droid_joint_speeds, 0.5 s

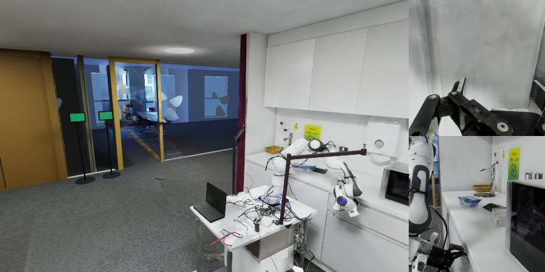R joints -36 46 -31 -117 108 106 -59, 403 -476 -103, 87 7 -49, 49 4 87, 87. Camera -1462 -1264 862, 47 85 -22, 87 -49 0

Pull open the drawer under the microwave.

[-0.01, 0.00, 0.00, 0.00, -0.01, 0.00, 0.00, 0.00]
